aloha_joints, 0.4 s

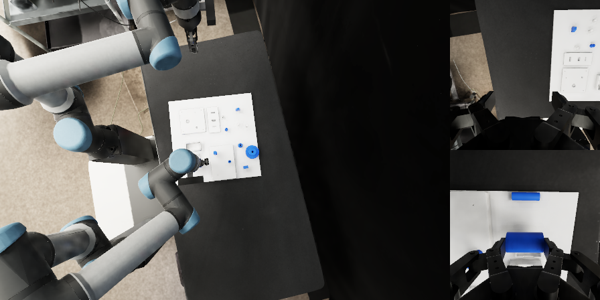R joints -158 -77 123 -136 -90 120, 383 50 69, 0 0 -100, -99 13 0, 54. L joints -172 -84 92 -98 -90 16, 510 454 301, 0 0 -100, -15 -99 0, 85. Camera 500 -19 1081, 2 9 -100, 97 -25 0
[-3.006, -1.461, 1.608, -1.714, -1.569, 0.288, 1.00, -2.752, -1.344, 2.145, -2.373, -1.576, 2.091, 0.64]

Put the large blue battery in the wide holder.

[-3.006, -1.461, 1.608, -1.714, -1.569, 0.288, 1.00, -2.618, -1.226, 1.973, -2.312, -1.571, 2.230, 0.17]
